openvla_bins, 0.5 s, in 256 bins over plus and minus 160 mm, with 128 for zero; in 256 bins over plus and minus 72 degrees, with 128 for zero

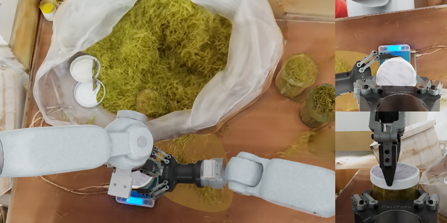R -94 157 1174, -96 2 28, 7 -95 29, 85. L -78 146 1123, -1 30 96, -98 -18 5, 87. Camera 1250, 0 -29 -96

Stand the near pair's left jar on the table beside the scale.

128 128 128 128 128 128 110 128 129 131 128 149 194 203
